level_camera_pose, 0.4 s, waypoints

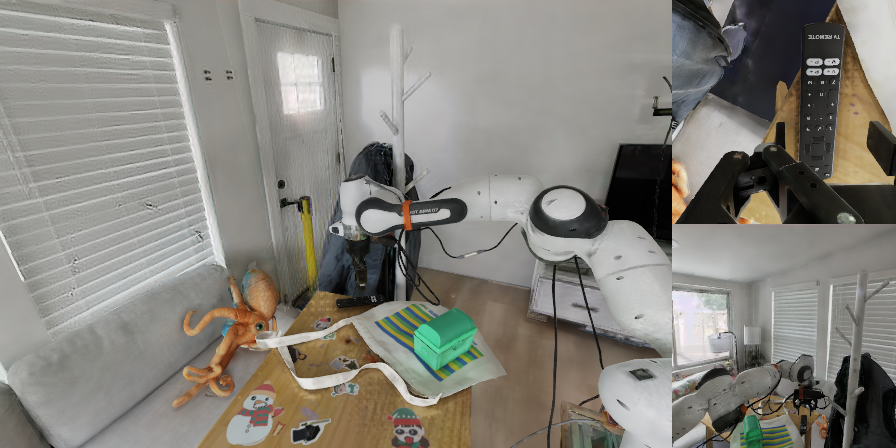R 41 556 879, 1 100 0, 10 0 -100, 63. Camera 629, -2 37 93, 100 6 0
R510639470501600500510500400063

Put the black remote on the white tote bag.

R510654469500600500509500400062
